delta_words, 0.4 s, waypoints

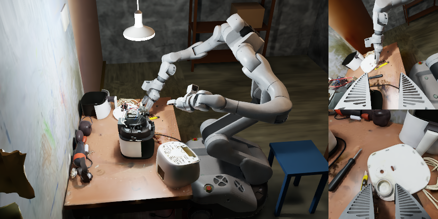R -146 1232 1780, -50 83 -25, -44 0 90, 59. L 65 1004 1505, -35 58 73, 90 42 9, 83. Camera 1269, 0 56 83, 100 0 0

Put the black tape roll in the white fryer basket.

R left 6 down 4 near 2 tipaway 0 close 23 L right 0 tipaway 0 open 2
